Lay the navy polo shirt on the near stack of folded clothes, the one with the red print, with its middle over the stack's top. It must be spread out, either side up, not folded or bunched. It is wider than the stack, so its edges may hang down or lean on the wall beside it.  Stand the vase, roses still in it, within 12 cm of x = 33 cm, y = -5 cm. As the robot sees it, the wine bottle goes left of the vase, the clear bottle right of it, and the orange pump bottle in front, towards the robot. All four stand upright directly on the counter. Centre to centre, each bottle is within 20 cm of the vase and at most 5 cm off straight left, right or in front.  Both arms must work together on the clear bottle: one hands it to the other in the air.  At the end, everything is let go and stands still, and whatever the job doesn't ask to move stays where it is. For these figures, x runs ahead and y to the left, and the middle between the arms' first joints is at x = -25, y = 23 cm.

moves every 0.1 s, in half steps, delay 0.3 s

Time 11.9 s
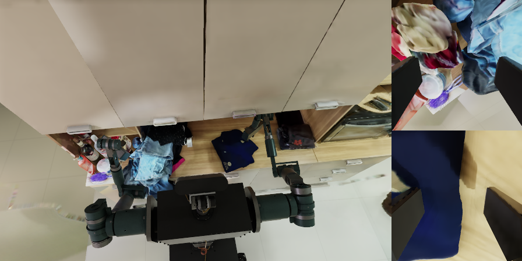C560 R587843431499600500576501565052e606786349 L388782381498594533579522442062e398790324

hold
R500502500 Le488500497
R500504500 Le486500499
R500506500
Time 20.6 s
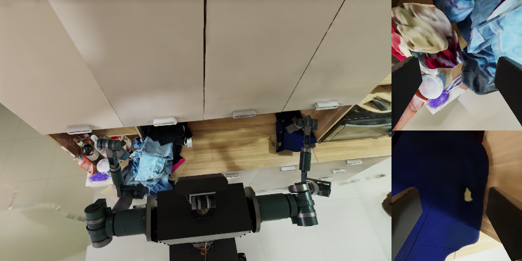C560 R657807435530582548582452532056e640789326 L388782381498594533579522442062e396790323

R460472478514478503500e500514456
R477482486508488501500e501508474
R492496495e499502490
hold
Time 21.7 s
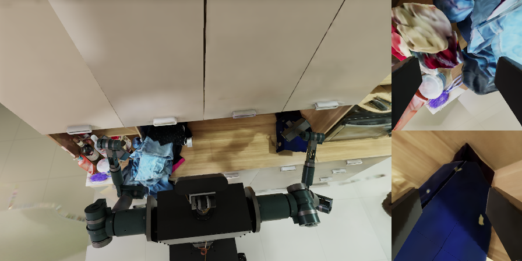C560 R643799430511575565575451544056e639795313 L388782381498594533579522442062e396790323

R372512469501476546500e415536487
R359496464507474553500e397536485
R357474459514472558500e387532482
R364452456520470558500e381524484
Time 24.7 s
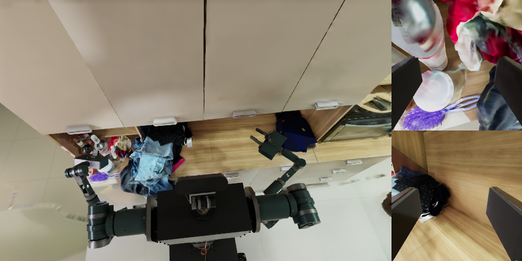C560 R577773403422501563563499578056e575804304 L354796380509576565599499487062e380803285

hold
Le500500498
L500504504504500498500e503502490
L499508508508498499500e506504477
L499512506508496499500e509506467
L497514506512494497500e512506457
L493514507516492498500e516506445
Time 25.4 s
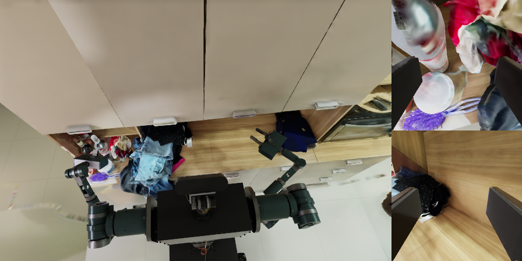C560 R577773403422501563563499578056e575804304 L354796381509574567599499488062e380803283

L489516505516490498500e516504439
L488516501518488498500e519502434
L486514497520488500500e521500428
L481514488518488500500e522494424
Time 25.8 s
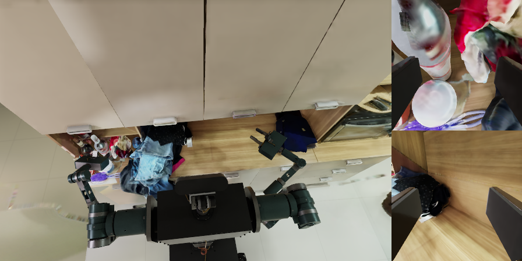C560 R577773403422501563563499578056e575804304 L352799384506564576600499494062e384804271

L476512483520484500500e522490420
L474508477520484500500e525486416
L471504467520484500500e525480414
L468500461520482502500e526476418
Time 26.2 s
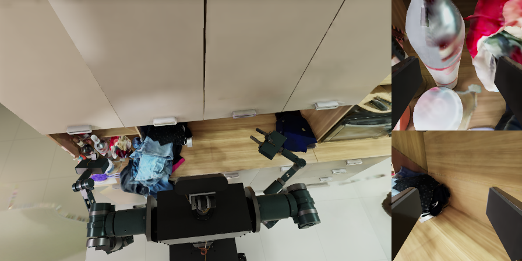C560 R577773403422501563563499578056e575804304 L348800383497550586600499504062e388803255

L466498454520482504500e526472418
L465492452520482504500e524468424
L465492448518484504500e521466430
L467490446516484506500e521466436
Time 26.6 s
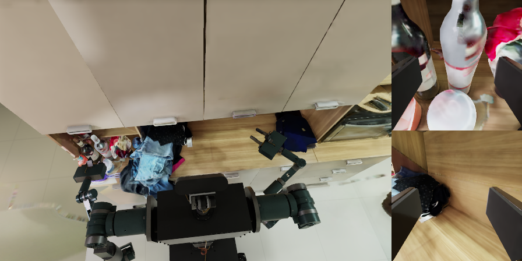C560 R577773403422501563563499578056e575804304 L340799376484534593598499517062e394798238

L469486447513484507500e520466444
L475484451512488505500e517468451
L478488456510490505500e512472459
L482488464508490505500e511476467
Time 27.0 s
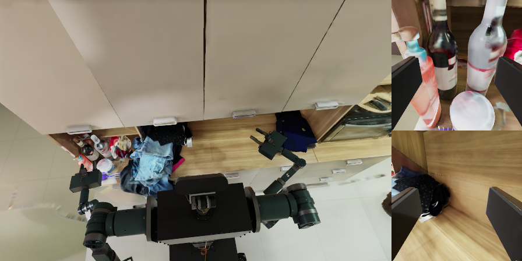C560 R577773403422501563563499578056e575804304 L333795365471520594596500529062e398792225

L489492473506494503500e508482477
L494494483e503488486
L497500494e500496496
hold
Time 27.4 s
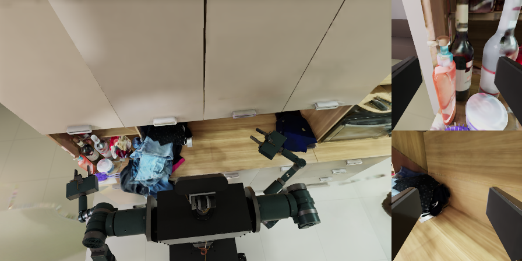C560 R577773403422501563563499578056e575804304 L329792357465513593594500535062e400787218

hold
hold
hold
L491504507502496502500e512516519
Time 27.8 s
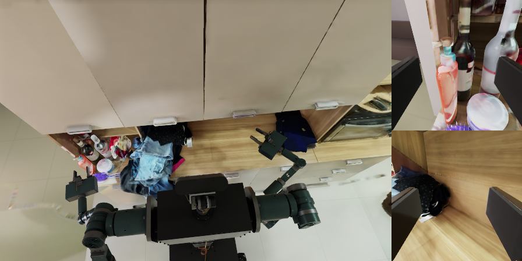C560 R577773403422501563563499578056e575804304 L329792356465513593593500536062e402788219

L469514527504490504500e520542556
L448524555506484503500e522566597
L444526577508482503500e523572625
L454522592510482503500e524564637
L469514587508486499500e522546623
L486502563506494499500e512526584
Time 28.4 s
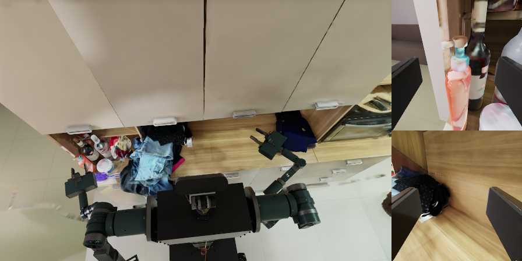C560 R577773403422501563563499578056e575804304 L319796366455508589589503545062e405796233

L495498528e505510535
L499500506
hold
hold
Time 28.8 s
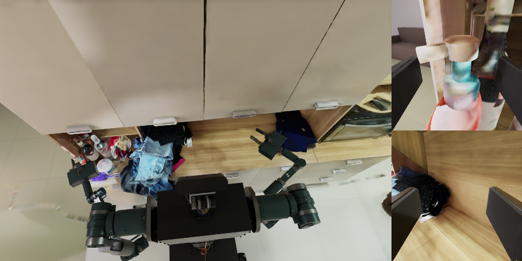C560 R577773403422501563563499578056e575804304 L315798379449505586586501551062e408804252

hold
L500502500500500500460
L500504500500500500460
L500504500500500500460
L500502500500500500471
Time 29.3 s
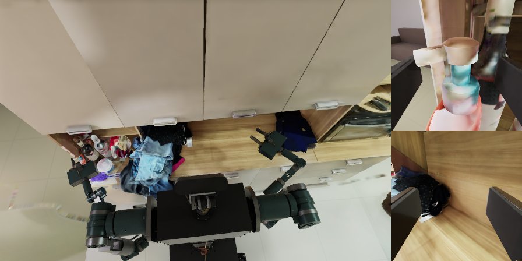C560 R577773403422501563563499578056e575804304 L315798379449505586586501551040e408804252

L500502500500500500472
L500502500500500500472
L500500500500500500473
hold
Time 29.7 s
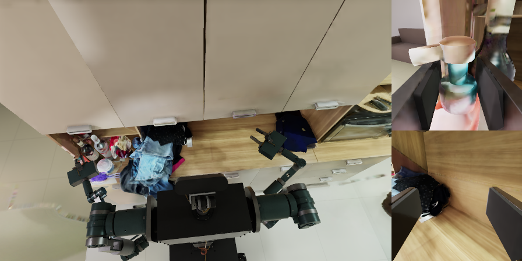C560 R577773403422501563563499578056e575804304 L315798379449504586586501551028e407804251

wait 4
L502492498500512502490
L504484496500524502490
L505476490498530504490
L507466491497534508490
L509452487497530506490
L513444487496524504490
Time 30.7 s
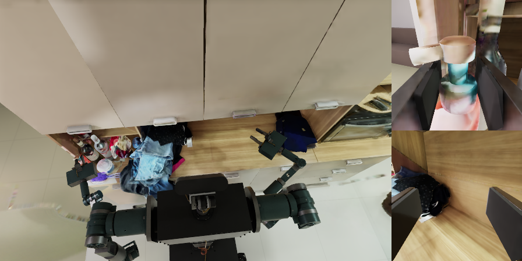C560 R577773403422501563563499578056e575804304 L316797378462505592592501538027e389796239

L512434485498520504490
L516430482498518504490
L522434478498520502490
L527430477498524500490
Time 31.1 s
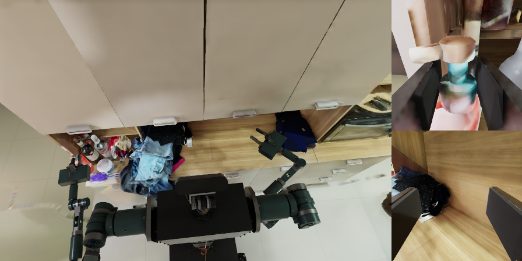C560 R577773403422501563563499578056e575804304 L318787376478505597598503522027e363778224

L533440473496530500490
L539438474496534500490
L543444472494536499490
L543448468494534499490
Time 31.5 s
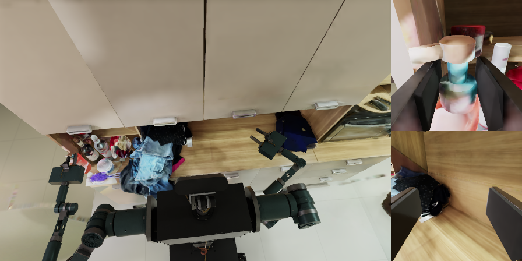C560 R577773403422501563563499578056e575804304 L323771371494505600600502506027e345750217

L545440470498534500490e493412507
L543444468498534498490e507462493
L522466482500518500490
L500490498
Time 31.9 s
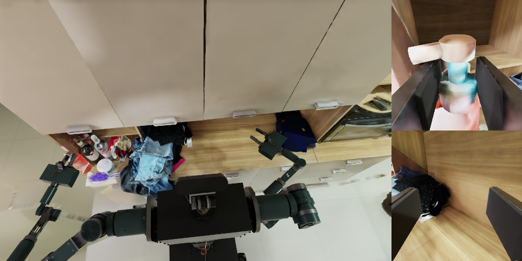C560 R577773403422501563563499578056e575804304 L332757365521506598598501479027e333714219

hold
hold
hold
hold
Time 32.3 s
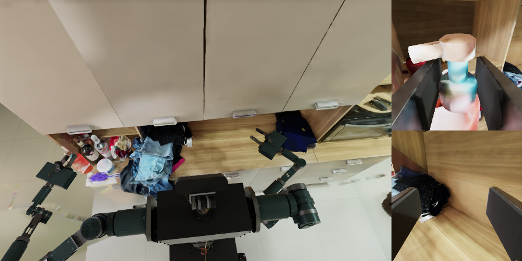C560 R577773403422501563563499578056e575804304 L336751362532506595595501468027e334710219

L506498499500502498490e500502500
L524500498500506496490e500514498
L548504501501510494490e503534494
L570504501501516492490e503552494
L590504501503522490490e504568496
L606502505505524490490e504578502
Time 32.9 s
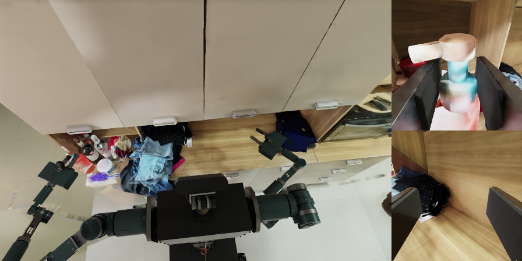C560 R577773403422501563563499578056e575804304 L342751362536505593593498464027e334714218

L622500506505526492490e505590509
L630500505503530494490e506594519
L636496504504532496490e505598531
L638494504506530499490e506596541
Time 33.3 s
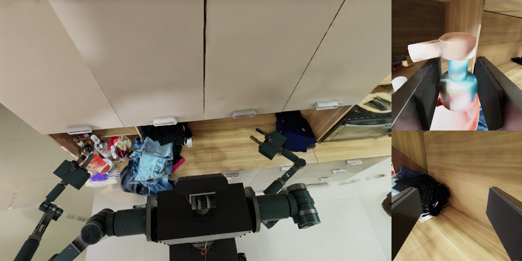C560 R577773403422501563563499578056e575804304 L364753362552501585585493448027e335730219

L636494504506530501490e505592551
L630492503506528505490e504584559
L618490504507524507490e504574563
L608490503507522509490e501564566
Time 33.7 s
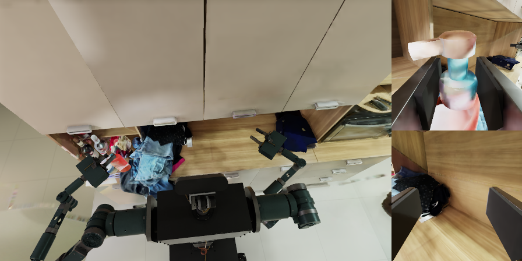C560 R577773403422501563563499578056e575804304 L391753363569499573572493431027e336747225

L588492501507518509490e502550562
L572492501507514509490e502540555
L552494501505510507490e502528542
L530494501504506504490e499516528
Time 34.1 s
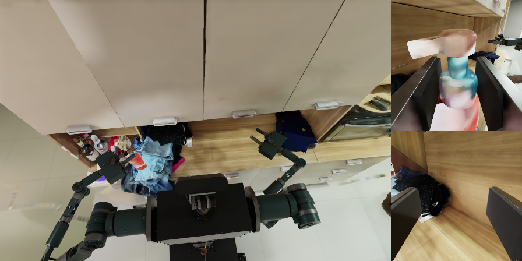C560 R577773403422501563563499578056e575804304 L415752363580500559559500420027e337762237

L510496501e499506512
hold
hold
hold
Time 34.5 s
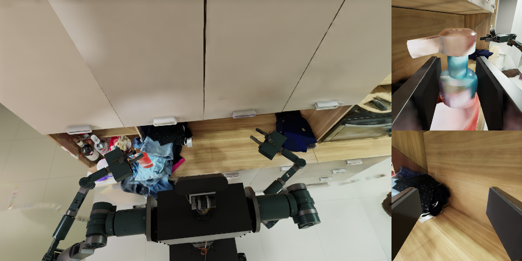C560 R577773403422501563563499578056e575804304 L424751363584502554554505416027e337768245

hold
L510504503500502498490e507514509
L539516510496506496490e525544533
L582526520495514491490e547580569
L630524525495522489490e570598606
L673516522497530492490e589598638
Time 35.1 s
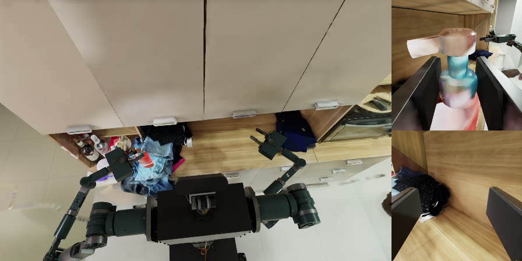C560 R577773403422501563563499578056e575804304 L426752364585502553553504415027e339771248

L704500513500536498490e602582665
L711488497501538506490e603552671
L693480483507534511490e598524659
L657480478509526511490e582504627
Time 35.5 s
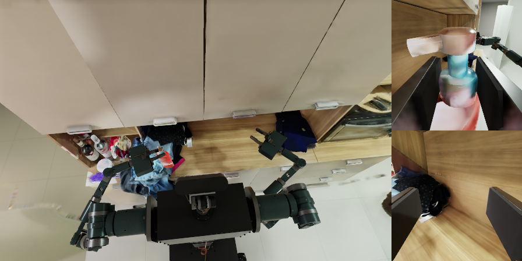C560 R577773403422501563563499578056e575804304 L463758368594500533533498406027e356790274

L596486484507516509490e552496580
L537494494504508504490e521496532
L506496501
hold
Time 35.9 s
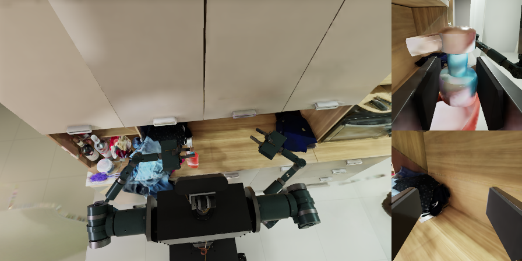C560 R577773403422501563563499578056e575804304 L495755365599506514514503401027e372795300

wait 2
L511506509498498498490e510504497
L543524536497492492490e536514498
L582550565493484487490e570522499
L617580576491480487490e599524498
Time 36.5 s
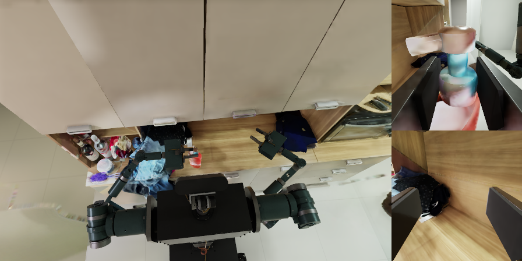C560 R577773403422501563563499578056e575804304 L497755366599506514514503401028e377796303

L644604569493478491490e617522494
L658622550494476499490e628516489
L658620526495478506490e628506485
L640604502499482510490e612498483
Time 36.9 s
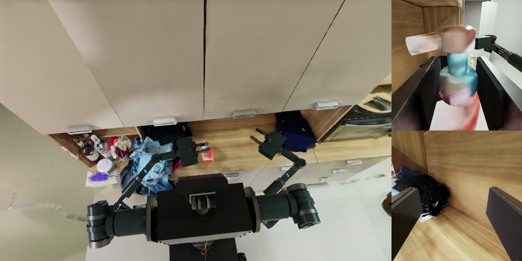C560 R577773403422501563563499578056e575804304 L519772382595499530530498405028e394799302

L610578489501486510490e588494485
L566546487501494506490e551494489
L527516493e522498496
L506502499
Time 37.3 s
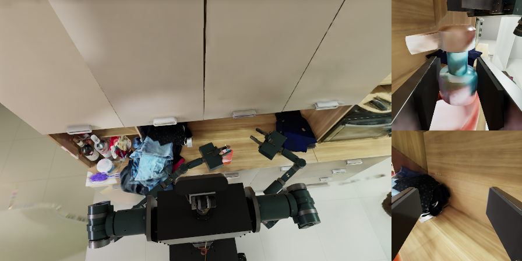C560 R577773403422501563563499578056e575804304 L548794385590505544544500410028e415800299

hold
hold
hold
L500504500e498500504
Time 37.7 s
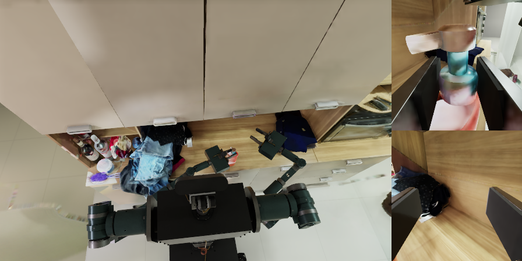C560 R577773403422501563563499578056e575804304 L551796385589505545545501410028e420800298

L500514500e505500494
L502524500e518502480
L502526500e525502472
L502524498e525502472
L502518498e516500482
L500508500e507500493
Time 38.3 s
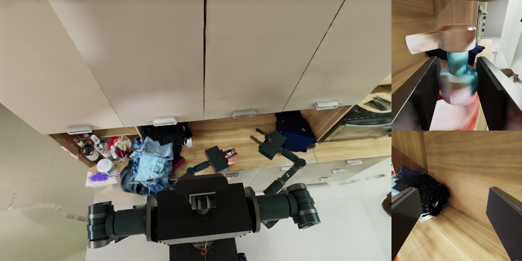C560 R577773403422501563563499578056e575804304 L551799385589505545545501411028e422800296

hold
hold
hold
hold
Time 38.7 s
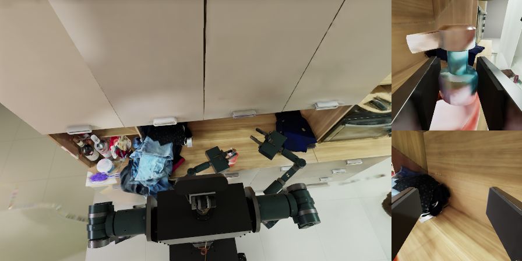C560 R577773403422501563563499578056e575804304 L552800385589504545545501411028e426800293

L500502498500500500520
L500502498500500500520
L500502500500500500512
hold
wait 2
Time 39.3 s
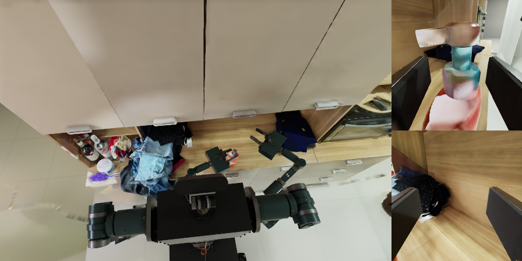C560 R577773403422501563563499578056e575804304 L552800385589504545545501411047e426800293

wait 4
L490496501e492502497
L460486500499500494500e478510484
L422474500497498488500e459516464
L386468498499496488500e443520446
L358464492499496490500e433520431
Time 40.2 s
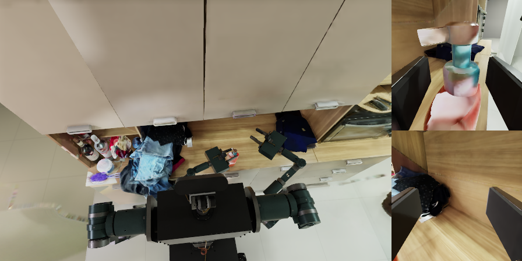C560 R577773403422501563563499578056e575804304 L549799385590502544544499410047e423801290

L335462483501494494500e424516420
L330464473504494498500e422508416
L335466461506496503500e422500416
L356470455507496509500e429494424
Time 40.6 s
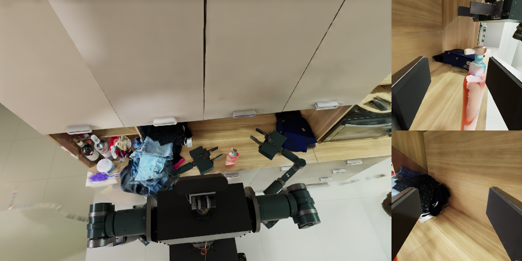C560 R577773403422501563563499578056e575804304 L520790383588495547546496412047e410804278

L378474453507498511500e439490431
L413480461503498510500e455488451
L446486476501498506500e471492471
L481496490e489496489
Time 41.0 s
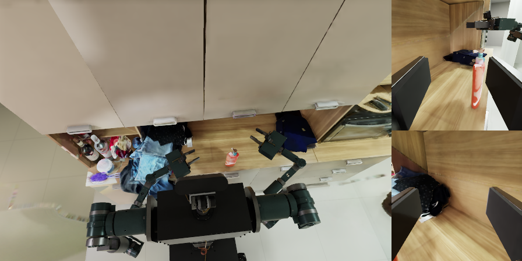C560 R577773403422501563563499578056e575804304 L489783373588497548548503412047e396804263

hold
hold
hold
hold
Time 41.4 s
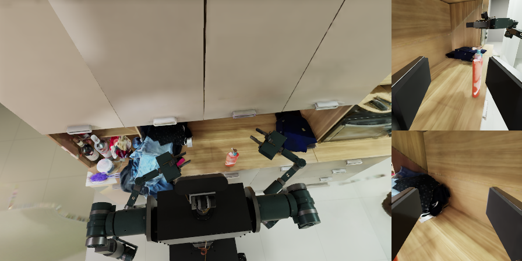C560 R577773403422501563563499578056e575804304 L482781370587499548548505413047e391803257

L487502511500496500500e498500500
L450504535498484500500e497498494
L399508564494470501500e496498483
L347514585492458501500e494496477
L300514590494446499500e493494471
L258514582494438499500e492492465
